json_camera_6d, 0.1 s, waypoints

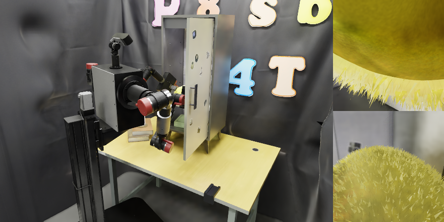R 200 -94 1668, 59 -6 81, -13 98 16, 70. L 69 -128 1751, 60 47 65, -42 88 -24, 70. Camera 902, 0 -94 -34
{"right": {"position": [0.200, -0.094, 1.668], "rotation": [0.798, 0.203, -0.567, -0.132, 0.978, 0.164], "gripper": 0.070}, "left": {"position": [0.069, -0.128, 1.751], "rotation": [0.680, 0.132, -0.721, -0.422, 0.875, -0.237], "gripper": 0.070}}

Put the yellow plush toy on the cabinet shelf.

{"right": {"position": [0.205, -0.098, 1.678], "rotation": [0.802, 0.200, -0.563, -0.130, 0.978, 0.163], "gripper": 0.070}, "left": {"position": [0.079, -0.132, 1.760], "rotation": [0.681, 0.121, -0.722, -0.412, 0.878, -0.242], "gripper": 0.070}}
